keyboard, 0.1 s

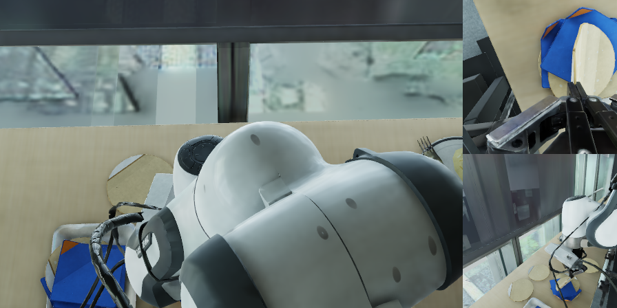R -29 1107 481, 0 100 0, 26 0 97, 3. Camera 1211, 0 85 53, 100 0 0

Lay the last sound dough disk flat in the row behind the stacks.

-
